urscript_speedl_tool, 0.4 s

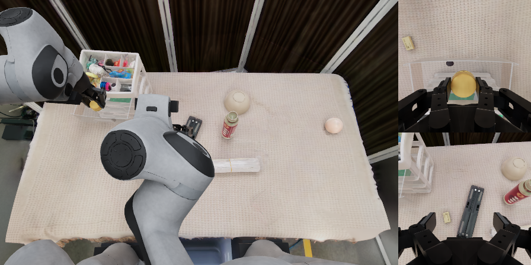R -93 565 243, 4 87 50, 100 0 -8, 85. L -351 617 354, 1 100 0, -100 1 9, 37. Camera 845, -1 93 37, 100 1 0

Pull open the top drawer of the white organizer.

speedl(in_tool([0.000, 0.000, 0.000, 0.00, 0.00, 0.00]), a=5) # right
rq_move(1) # right
speedl(in_tool([-0.022, 0.003, 0.111, 0.00, 0.00, 0.01]), a=5) # left
rq_move(255) # left
